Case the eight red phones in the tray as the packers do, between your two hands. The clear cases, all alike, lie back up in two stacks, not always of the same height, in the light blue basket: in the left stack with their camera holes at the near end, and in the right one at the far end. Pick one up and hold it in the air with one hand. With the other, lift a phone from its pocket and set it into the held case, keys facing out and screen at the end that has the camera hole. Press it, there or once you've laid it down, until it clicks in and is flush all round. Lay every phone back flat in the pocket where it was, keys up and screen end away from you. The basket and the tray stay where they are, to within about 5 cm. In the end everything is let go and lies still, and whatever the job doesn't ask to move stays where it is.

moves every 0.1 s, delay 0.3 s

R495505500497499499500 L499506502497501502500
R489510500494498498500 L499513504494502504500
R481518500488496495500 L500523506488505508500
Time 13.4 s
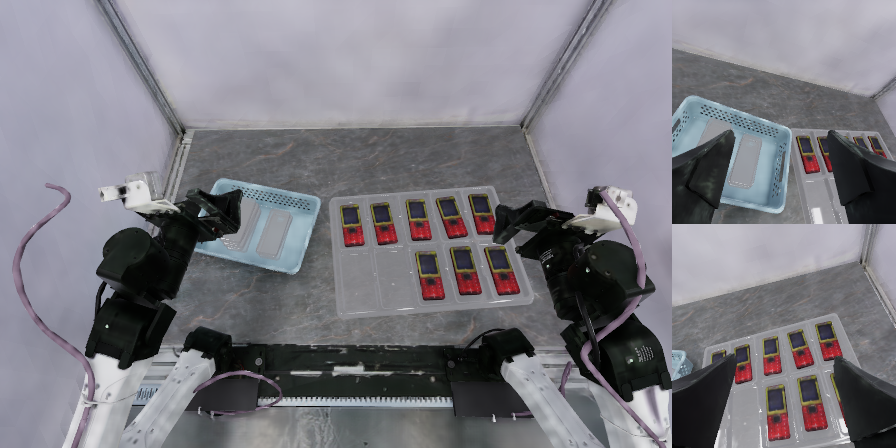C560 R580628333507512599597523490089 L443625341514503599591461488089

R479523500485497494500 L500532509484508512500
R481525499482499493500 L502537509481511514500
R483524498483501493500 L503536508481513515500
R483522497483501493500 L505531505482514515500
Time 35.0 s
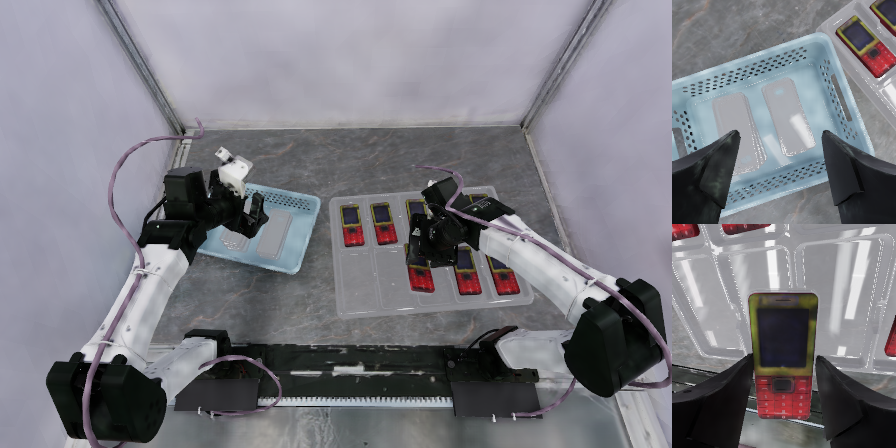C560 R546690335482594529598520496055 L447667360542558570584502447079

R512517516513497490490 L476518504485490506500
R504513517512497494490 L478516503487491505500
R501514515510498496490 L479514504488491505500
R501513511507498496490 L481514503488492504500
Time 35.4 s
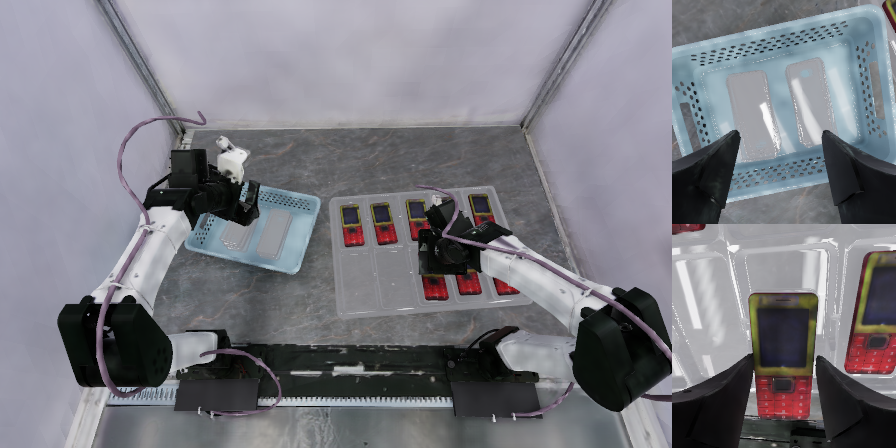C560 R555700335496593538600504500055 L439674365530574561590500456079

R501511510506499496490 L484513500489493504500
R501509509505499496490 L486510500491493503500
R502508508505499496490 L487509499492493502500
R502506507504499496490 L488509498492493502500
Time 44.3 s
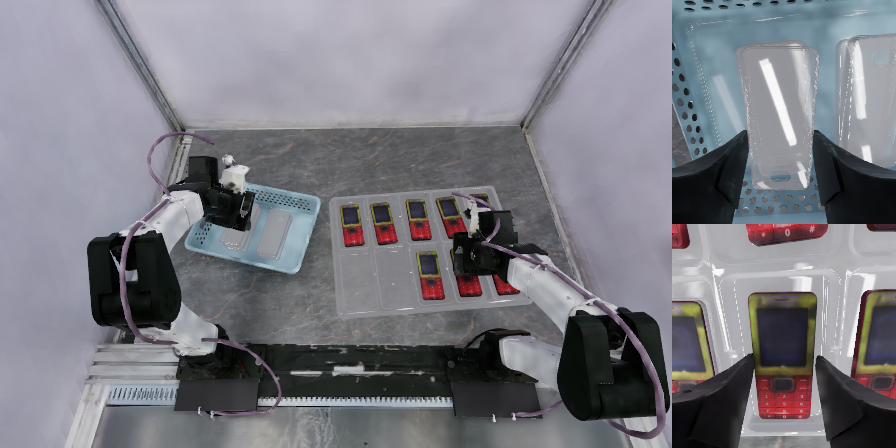C560 R579707339499588547600500502055 L429697368516588544595498468060

R457457500488501522490 L535444476521514492490
R451467496484501524490 L539459474521516492490
R449471495484501525490 L539471476520516491490
R449470497484501525490 L538472482523516491490
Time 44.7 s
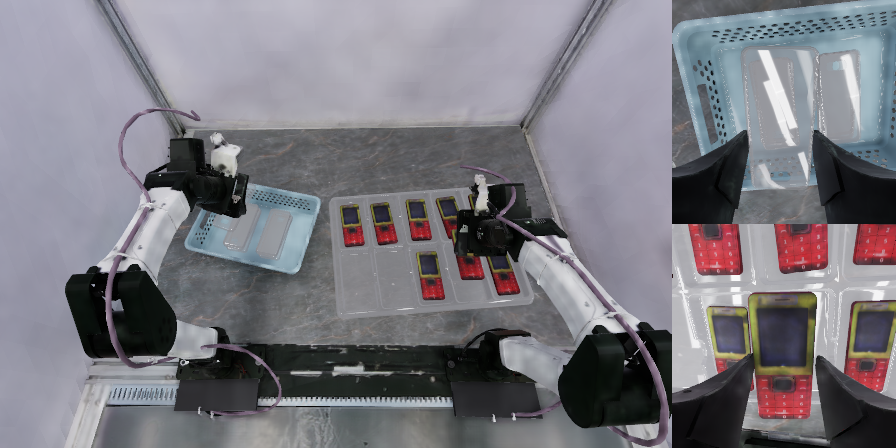C560 R574689345491587548600509502055 L433675367521579557593501464060

R450467498484502525490 L538467487526515491490
R450466497484502524490 L538463488528515491490
R450464495483502524490 L539461489529516491490
R450463494482502524490 L538460489529515490490
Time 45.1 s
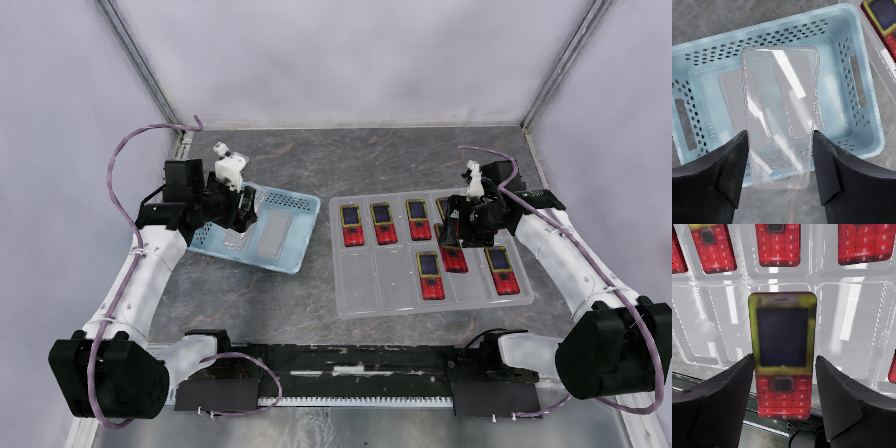C560 R562682345473589536596529499055 L443669358536566565587501451060

R451461493481503523490 L538461488528515490490
R452460492480503523490 L538461487528514489490
R454459491479503522490 L538459486528514489490
R455458490478503522490 L537459485528514488490
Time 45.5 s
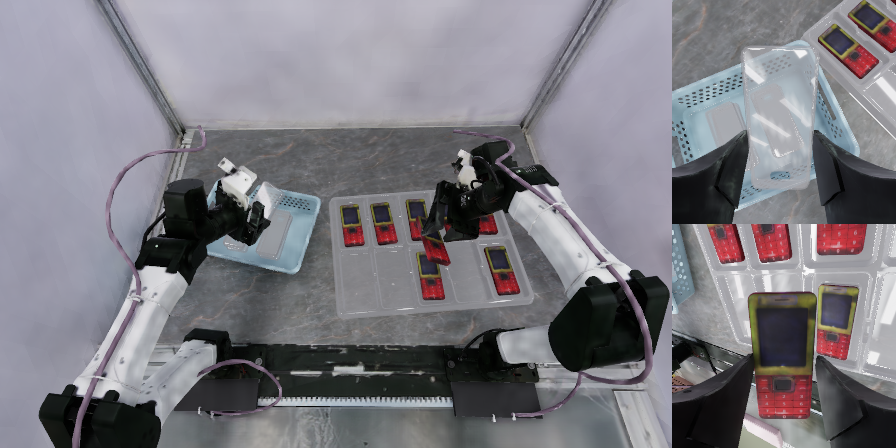C560 R550674346457587525588546492055 L454662353551546573579508439060

R456458489476503521490 L536457485528513488490
R457457488476502521490 L535457485528513488490
R458456488475502520490 L534456484528513488490
R460455488474502520490 L532455484528512487490
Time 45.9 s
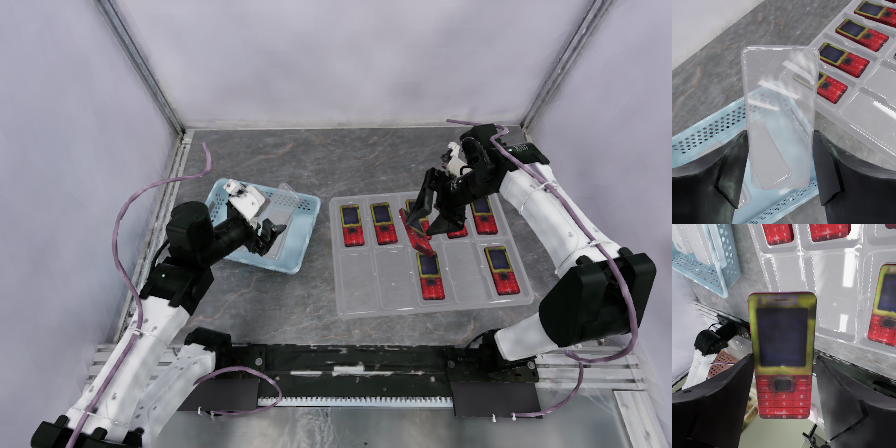C560 R539665347443581513579558480055 L465655347565525572570517430060

R462455488473502519490 L531454483528512487490
R464454487472502518490 L531453482529511486490
R464454486472501517490 L530454481529511486490
R464453486471501517490 L529454482529510486490
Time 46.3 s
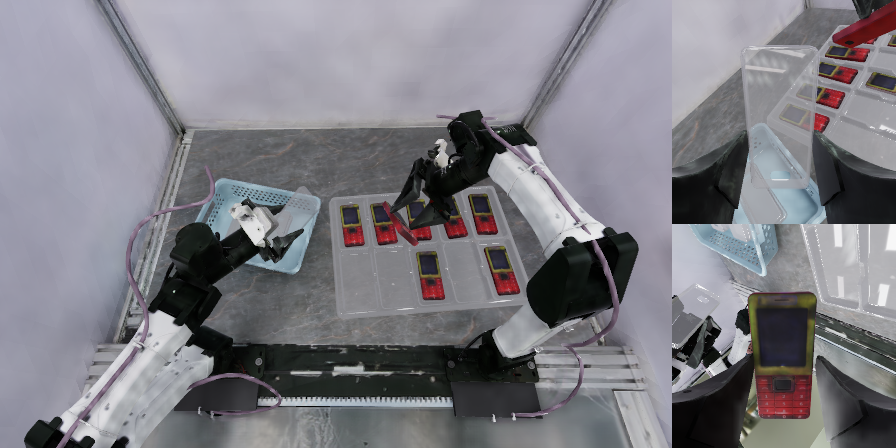C560 R529656347432573500569565467055 L476648341578503563560528425060

R462453484471501516490 L525455484528508487490
R462453483471501516490 L523455485528508487490
R462457481473501515490 L517458486525506487490
R465461481477501513490 L511462488521504488490
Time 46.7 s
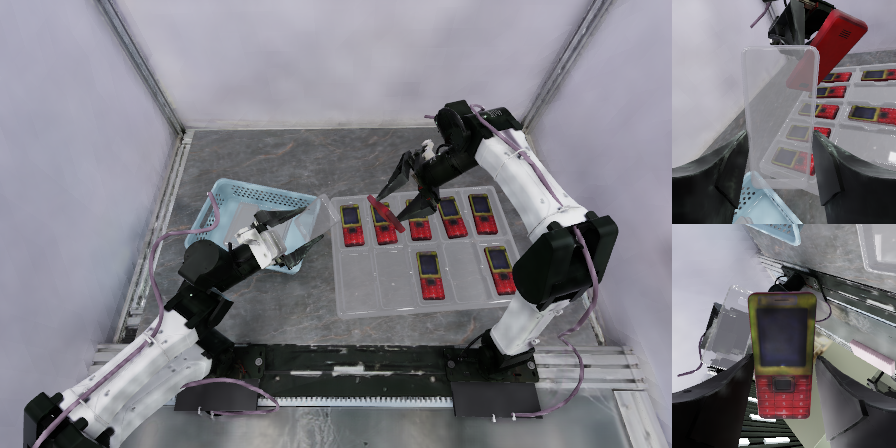C560 R520647347423563487560564453055 L487641334586483547550539423060

R470466483480501511490 L507467489517503490490
R474471486486501510490 L504472490514502491490
R478475488489501509490 L502476491511501493490
R482478488492501508490 L502481493508501494490
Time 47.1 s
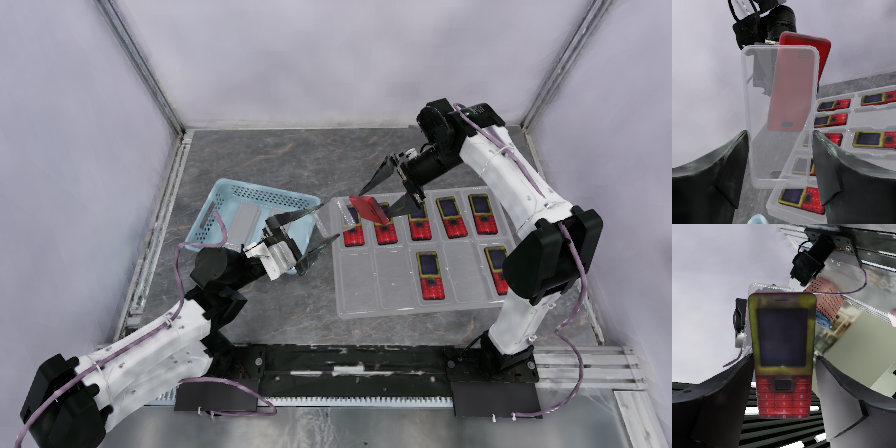C560 R511640343418552477554559440055 L494636332588469536547549427060

R485479486494500507490 L501485495506500495490
R488476485496499507490 L501488496505500496490
R489474484497499507490 L500490497504500497490
R489475483497498507490 L499491498503499497490
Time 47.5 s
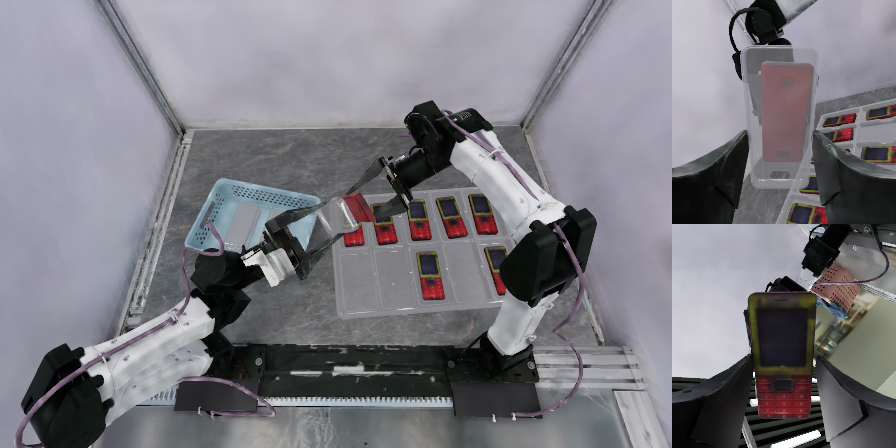C560 R505639342416548474551554434055 L496631330587462531547554430060

R489477482497498507490 L499491498502499497490
R491478483498498506490 L499492499502499497490
R494479485498498506490 L499494499
R496478487498498506490 L498495501
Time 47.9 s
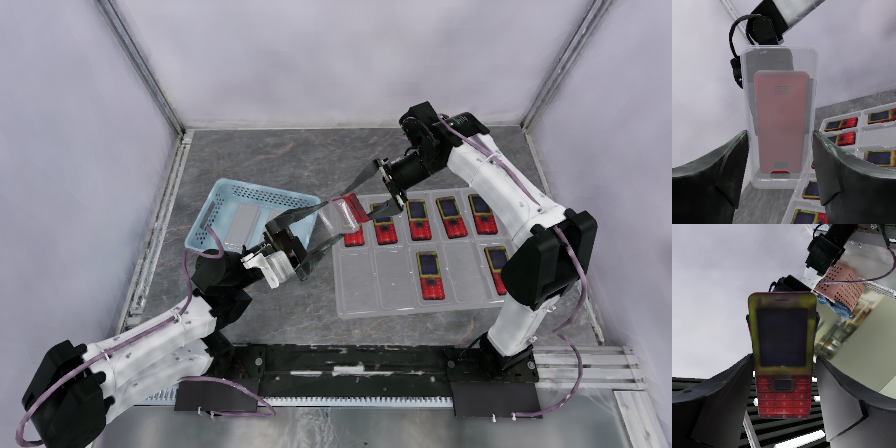C560 R502638341416547475550554432055 L496630329587461529547555431060

R498479488498498506490 L499497501
R498480487498498506490 L499499502
R498480487498498506490 L500500502
R498482488499498505490 L499500502
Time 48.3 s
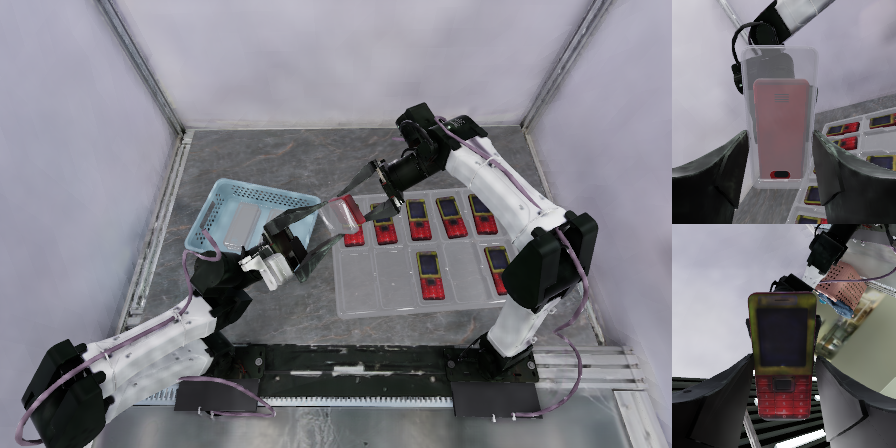C560 R501638340415547475550554432055 L496629328587459527548556432060

R498486491499498504490
R499493496
hold
hold
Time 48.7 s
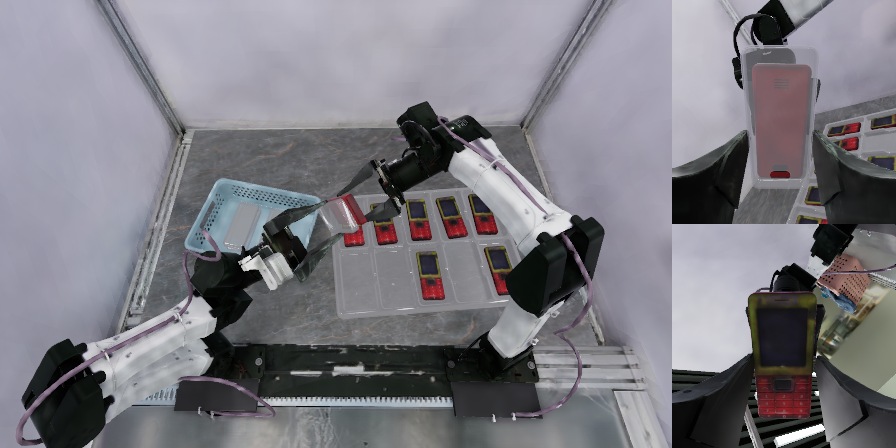C560 R501634337414544474549555432055 L496628328586458528549555432060

R500501502
R500502502
R500501502
R500501502
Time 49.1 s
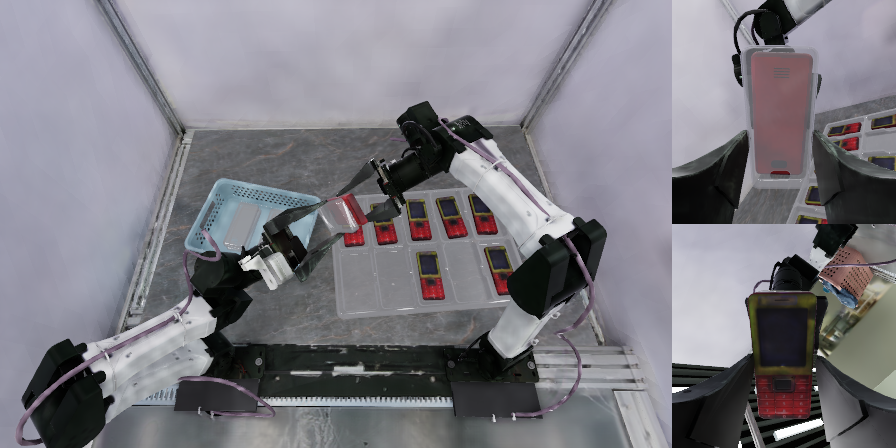C560 R501632336413542472548556432055 L496628328586458528549555432060

R500501502
R500502502
R500503502
R500503502
R500503502
R498503500499500499490
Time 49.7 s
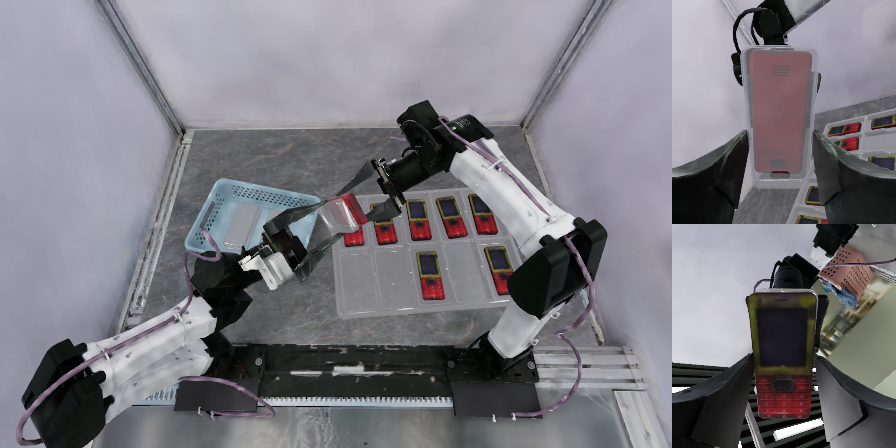C560 R501632336413542472548556432055 L496628328586458528549555432060

R496502499498500499490
R495502497498499499490
R494502495
R491503493498497500490
R488502493498497501490
R486503492498497501490 L504500502
R484502491498498502490 L508500505
R483503490498498502490 L511500508
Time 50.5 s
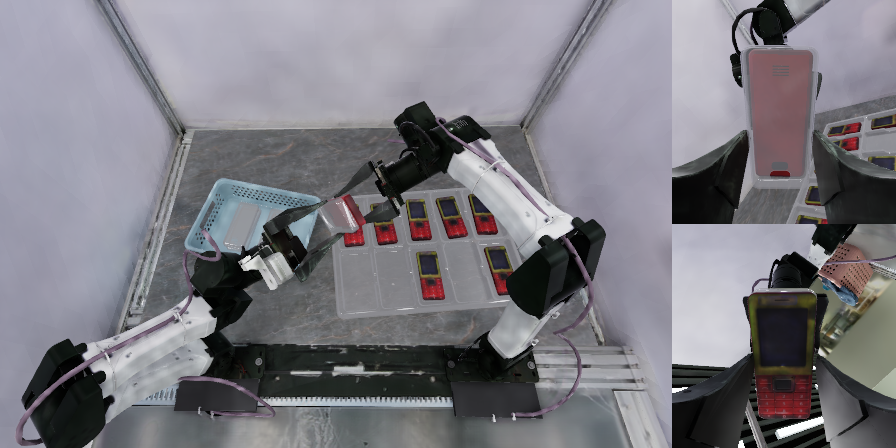C560 R499632335414542471550554432055 L496628328586458528549555432060

R481504487499498502490 L513497508
R483503484500497502490 L512496504
R483502484501497500490 L511495502
R483501483501496500490 L510495500
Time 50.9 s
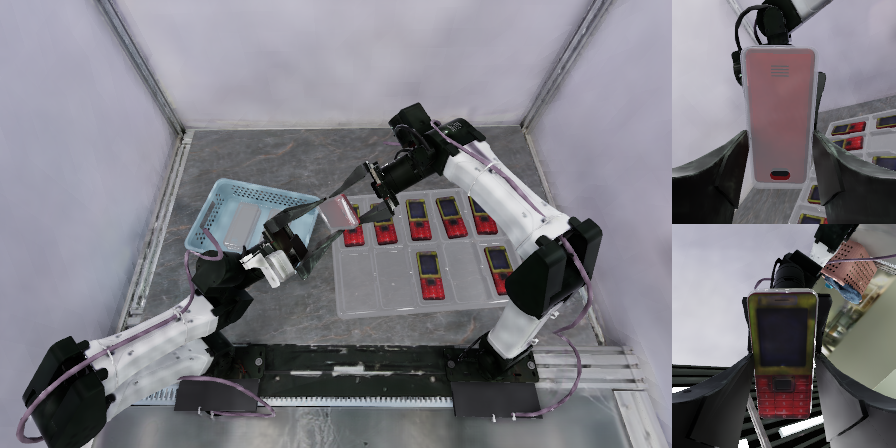C560 R497632335414540470549553431055 L496629330585458530551555434060

R486501485502496499490 L508495498500503501490
R488501486502496499490 L506496497500503501490
R491501488502496499490 L504496495500503501490
R493501490502496499490 L503496494500503501490
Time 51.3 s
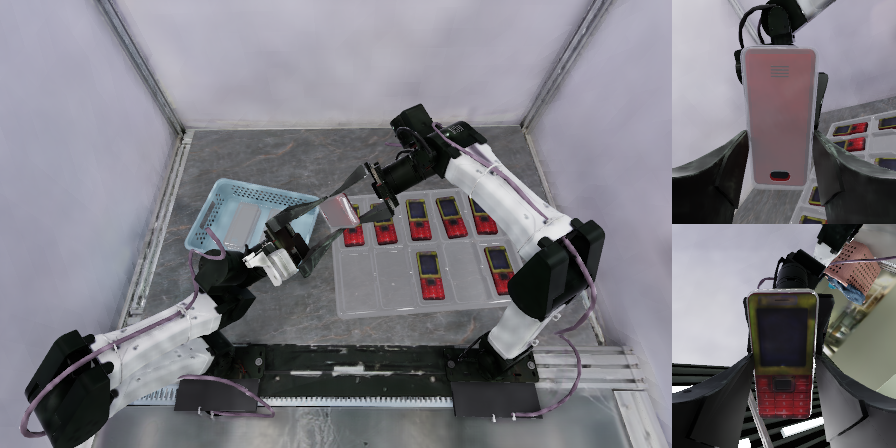C560 R497632336413540472547553430055 L496629331585457531551555434060

R496501492502497499490 L502498494500503501490
R497502493502497499490 L502499495499503502490
R497503495 L503500497
R497503496 L503500497
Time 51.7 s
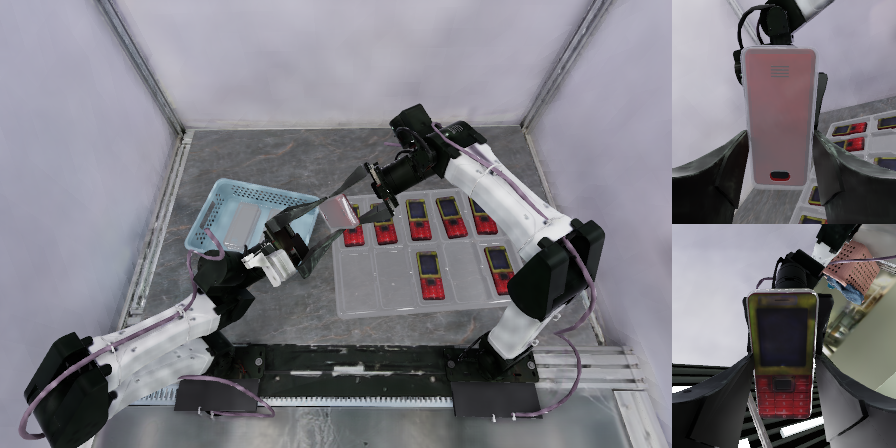C560 R497632335413540471548553430055 L496629330585457530551555434060

R498502497 L503500498
R498502497 L503500498
R498502497 L503499499
R498502497 L503499499
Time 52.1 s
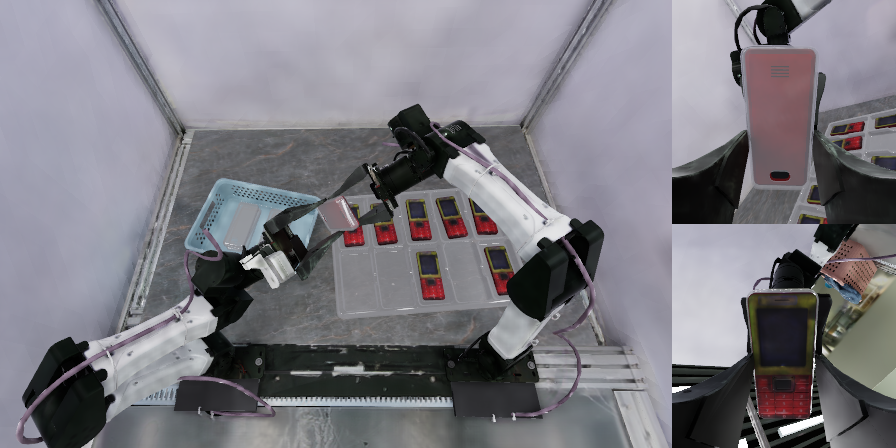C560 R497632334414541470549553431055 L496629329586458530550555433060

R498501497 L503499499
R498501497 L503499500
R498502497 L502499500
R498502497 L502499500
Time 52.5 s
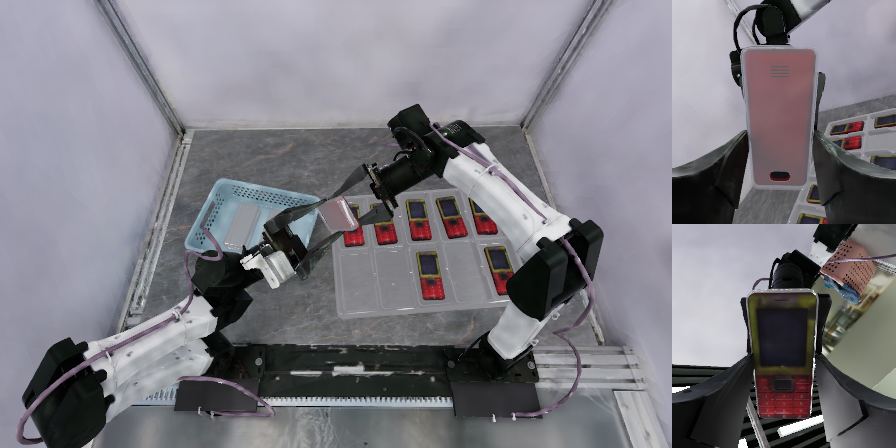C560 R497632334414541470549553431055 L496629329586458530550555433060

R498502498 L501498499
R498502498 L501498499
R498502498 L501498499
R498502498 L501498499501501499521
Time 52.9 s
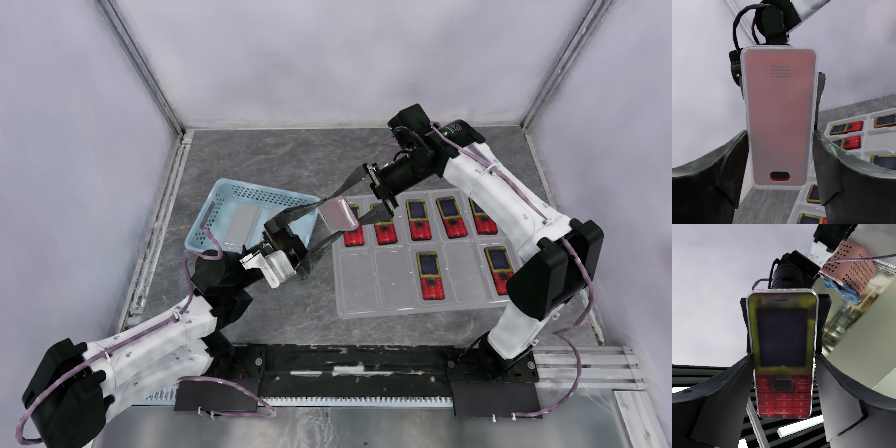C560 R497632334414541470549553431055 L496629329586459530550555433060

R498502498 L501497499501501499521
R498502498 L501497499501500499519
R502501504 L499497499
R505501509500503500490 L497497498
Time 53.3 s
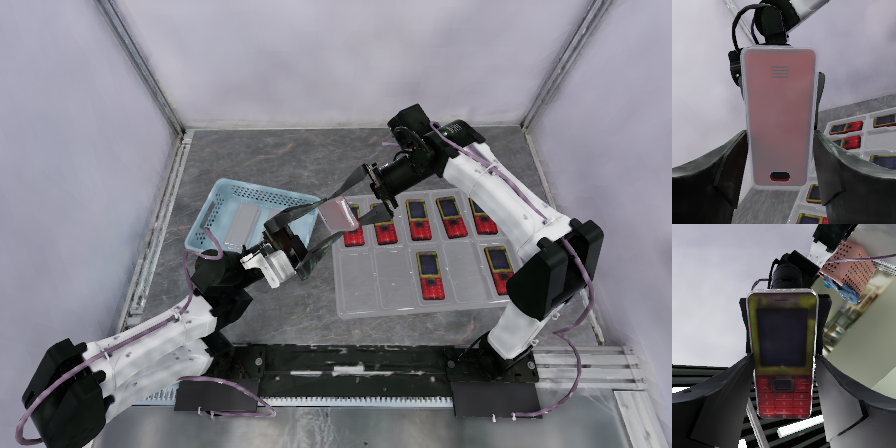C560 R496632333414541469550554432055 L496629329586459529549555432070

R504501508 L496496499
R504501507 L496497499
R513503511501502499490 L488500495499498499500
R521504516 L479504491497497500500
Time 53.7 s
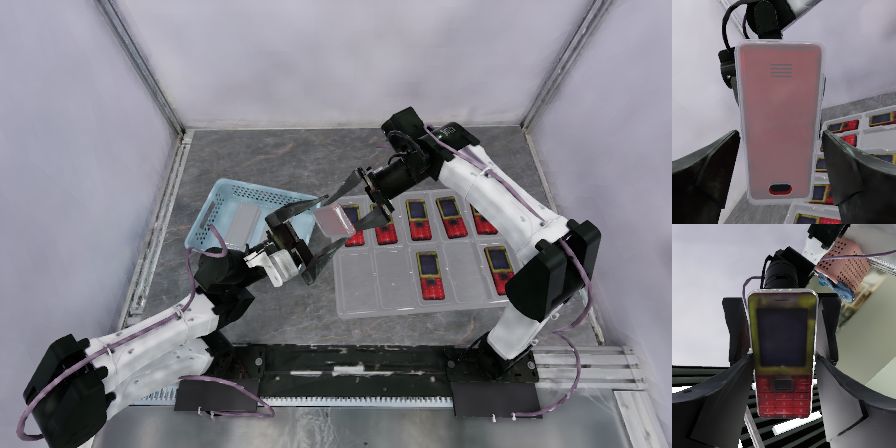C560 R495632331415541467552554434055 L497629329587460528547555431080

R531512517507500496490 L474513496491494502500
R536518515513499494490 L475528505484492506500
R530518504513498494490 L485539516480491509500
R529522499517497492490 L490551526474489512500
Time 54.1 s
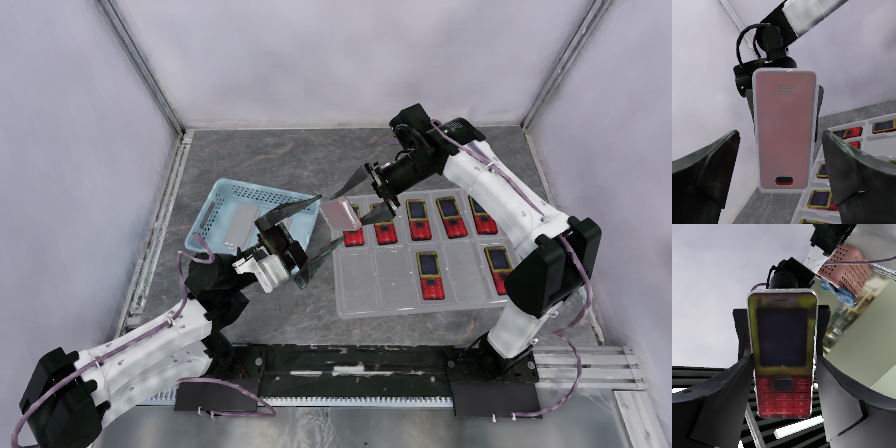C560 R499633336414542471550555433055 L494624325585455527550556434080

R529527499520497491490 L489554529471487512500
R523522495516498492490 L490544525476488510500
R526521496520498492490 L487539526477487509500
R527519498525499492490 L485535526476486508500
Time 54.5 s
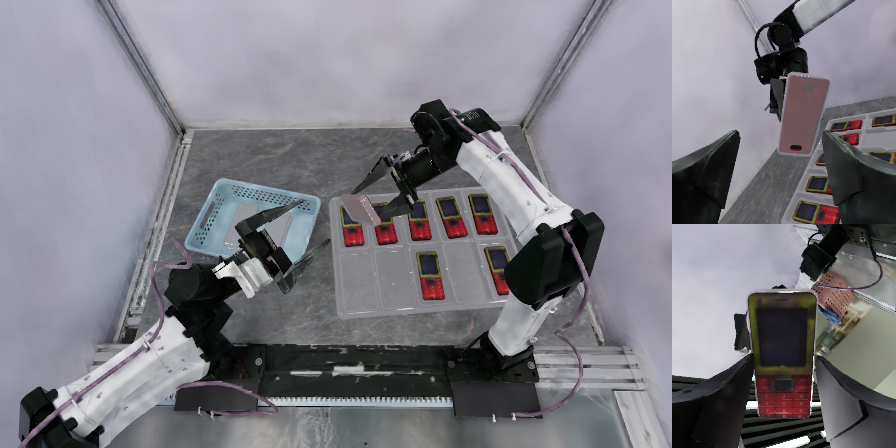C560 R509640342417551478553560439055 L487627325584460536553550432080

R532524500528498490490 L481533528475484508500
R535528502530499488490 L479531527474483507500
R525519503523498490490 L484525520480487506500
R525521504523498489490 L484527519480487506500
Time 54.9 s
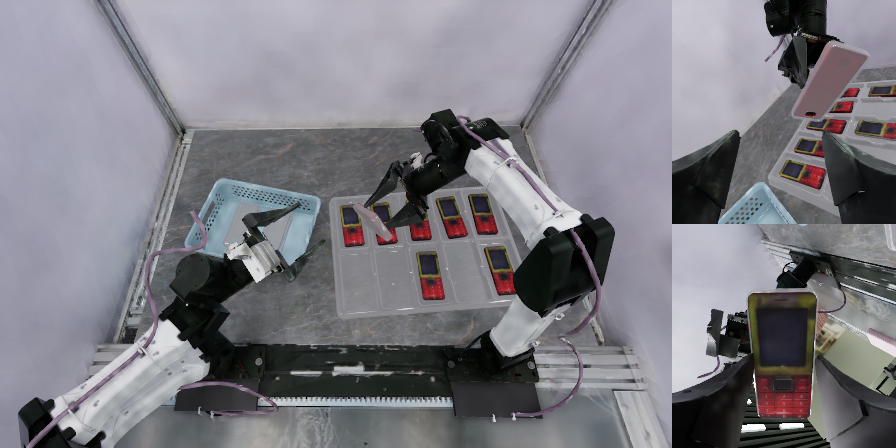C560 R516649342422561485559563449055 L484637332582477552557540428080

R527523506523497488490 L484529520479487507500
R524521503519498490490 L486525518482489506500
R529520503520498488490 L484525519481488506500
R531521505522498487490 L484527519480488506500
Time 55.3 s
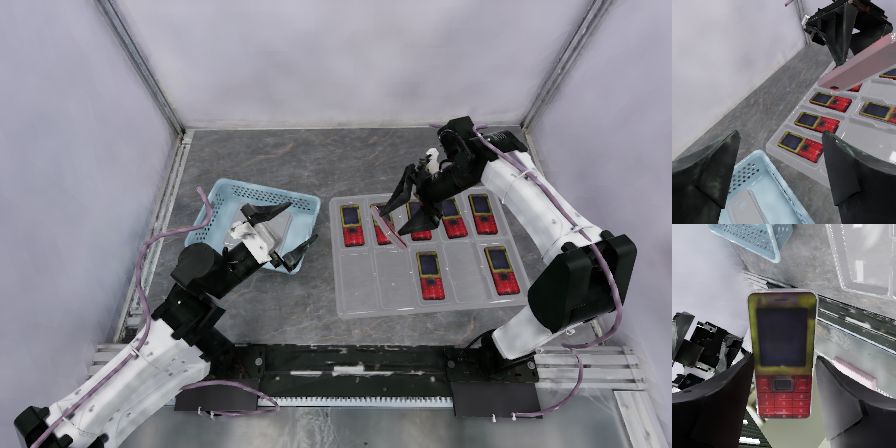C560 R524657343429570498566565463055 L480642337576491564563530429080

R527518504519498488490 L486521516483489505500
R531520504519498486490 L485522517482489505500
R533521506520497485490 L483524516481488505500
R529519505518498486490 L484519514484489505500
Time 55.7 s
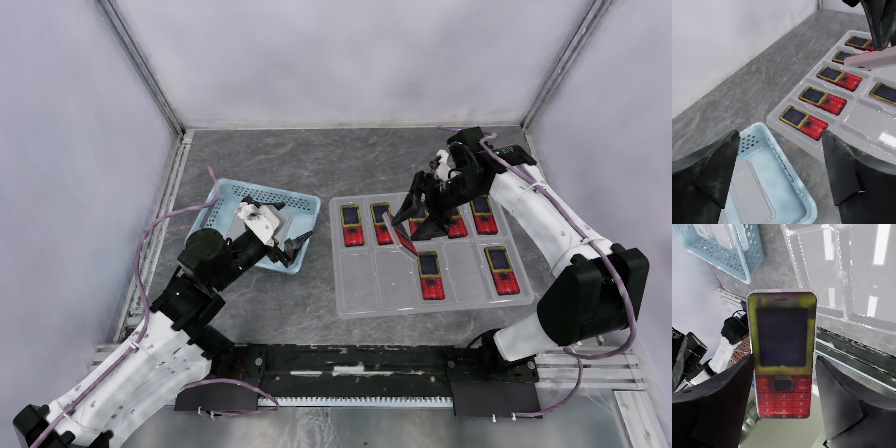C560 R533665343437577508574562474055 L476648342569507572570522432080

R533520504518498485490 L484520515483488505500
R535520506520497483490 L483522514482488505500
R532518505517498485490 L484519514485489505500
R536518505517498483490 L483518514484488505500
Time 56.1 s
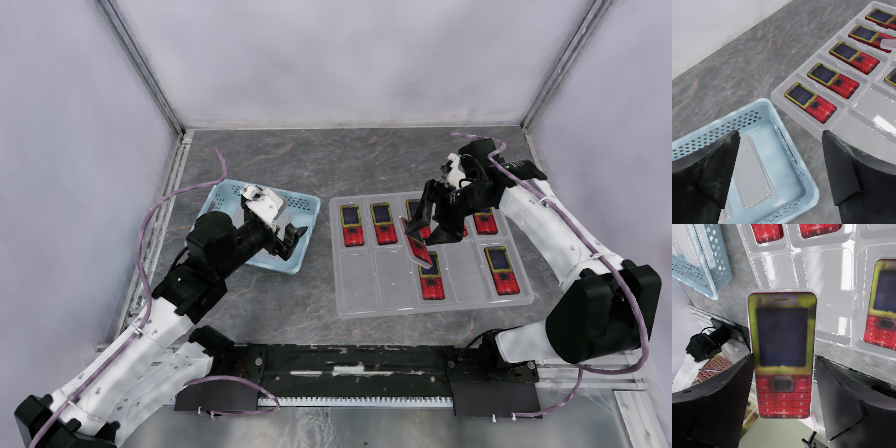C560 R541672344447583518581556482055 L473654347561523576575514436080

R538518507518498481490 L483521514483488505500
R534517506516498483490 L484517512485489504500
R537517503515498481490 L482518514484489504500
R540517503515498480490 L482520513483488505500
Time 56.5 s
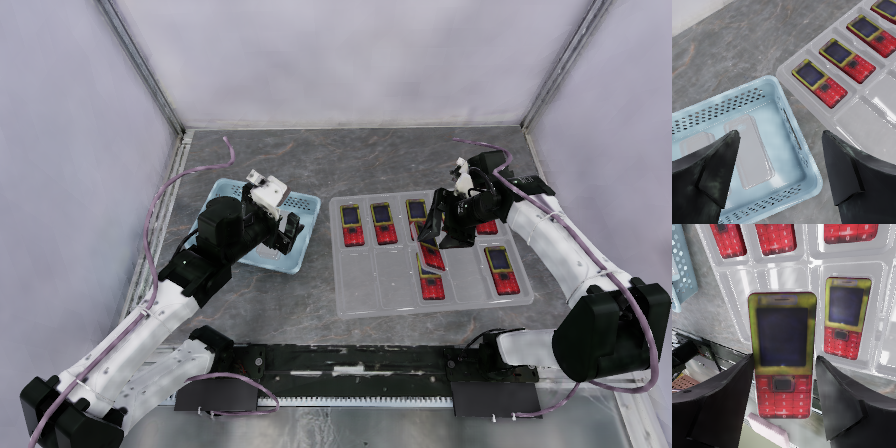C560 R550678343458587527589546491055 L470660351552538577581509441080

R537515503514499481490 L484517512485490505500
R539517502513499480490 L484519511484489505500
R540518503514499479490 L482520511483489505500
R537518503513499480490 L483518511484489505500
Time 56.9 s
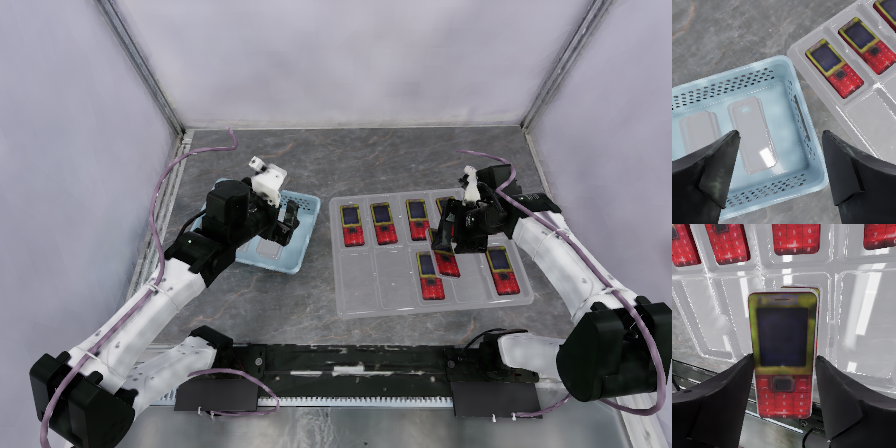C560 R560685342471589535595532496055 L466665355542552575586504449080

R537523503512500481490 L482520512483488505500
R534523506512499482490 L482520510483488505500
R529522507511500485490 L482518509484489505500
R522520509510500488490 L483517508485489505500
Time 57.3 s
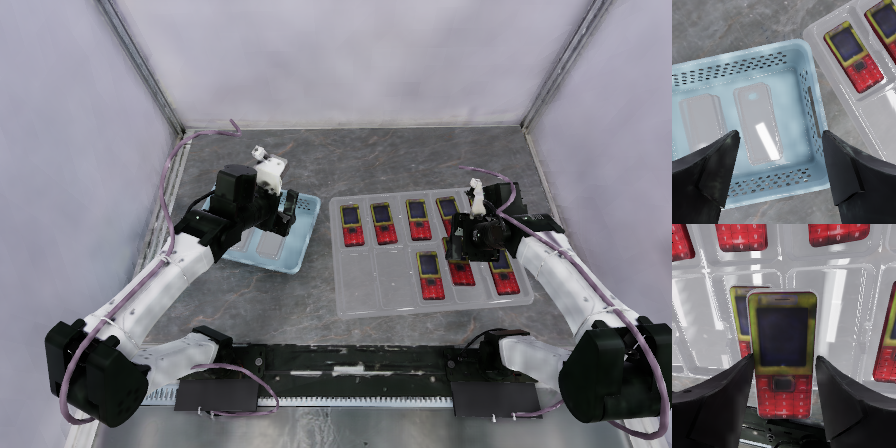C560 R570692340485590541599516500055 L462670359533564569590501457080

R514516512510500492490 L484516506486491505500
R509513514509500494490 L485515505487491504500
R507510512508501495490 L486512503489493504500
R507509511506501496490 L487511502490493503500
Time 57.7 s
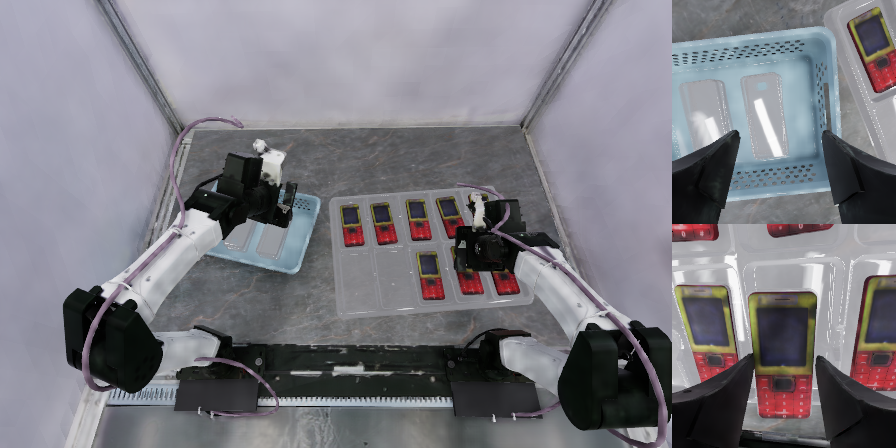C560 R577701338494590544600505502055 L459674363523575562594499465080

R506509509505501496490 L488510501490494503500
R506509507504501497490 L488510503491494503500
R505508506504501497490 L489510502492494503500
R505505505504502497490 L489510501492494503500
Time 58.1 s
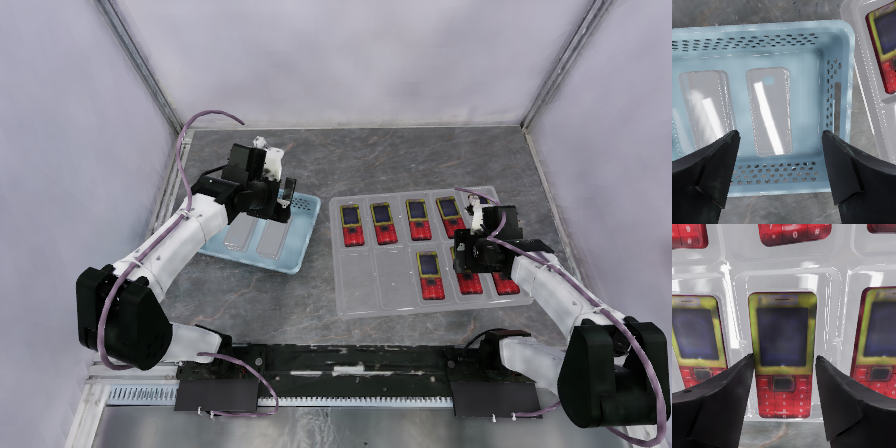C560 R577704340496588547600503503055 L457677365518581556596499470080

R505504505504502497490 L489509501491494503500
R505503505503502497490 L490507501493495503500
R505503504503502497490 L491506500495496502500
R505503504503502497490 L492505496496498502500
